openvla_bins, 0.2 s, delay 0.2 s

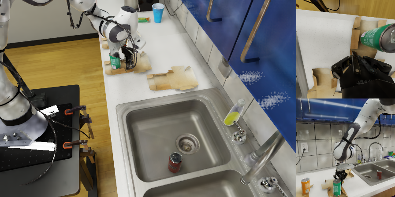R -115 -179 1134, -9 64 77, -31 -75 58, 0. Camera 789, 0 -64 -77

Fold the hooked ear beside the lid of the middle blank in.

128 131 131 127 127 128 0
